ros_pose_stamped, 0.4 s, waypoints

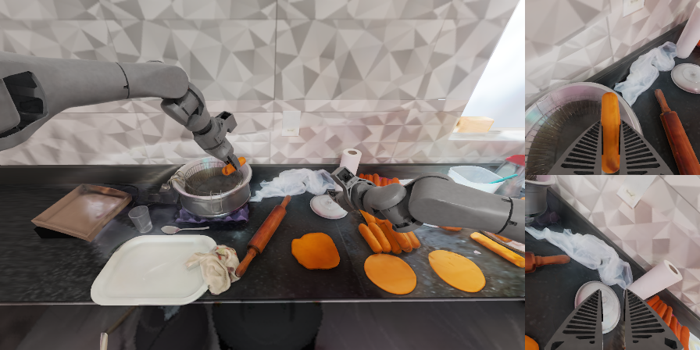R 665 -245 159, 86 2 -51, 35 -75 56, 38. L 738 127 216, 51 -24 -83, -57 -81 -12, 27. Base. Camera 51 26 620, 84 -1 -55, -1 -100 0
right_pose: {position: {x: 0.6646, y: -0.2455, z: 0.1589}, orientation: {x: 0.811, y: 0.311, z: 0.466, w: 0.169}}
right_gripper: {position: 0.0380}
left_pose: {position: {x: 0.7378, y: 0.1272, z: 0.2160}, orientation: {x: 0.906, y: -0.304, z: 0.292, w: 0.032}}
left_gripper: {position: 0.0272}
base: {forward: 0.0000, left: 0.0000, turn_left: 0.000}

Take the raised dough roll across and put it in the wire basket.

right_pose: {position: {x: 0.6665, y: -0.3364, z: 0.1074}, orientation: {x: 0.927, y: 0.140, z: 0.342, w: 0.065}}
right_gripper: {position: 0.0398}
left_pose: {position: {x: 0.7497, y: 0.2241, z: 0.1952}, orientation: {x: 0.945, y: -0.141, z: 0.292, w: -0.051}}
left_gripper: {position: 0.0254}
base: {forward: -0.0002, left: 0.0000, turn_left: 0.000}
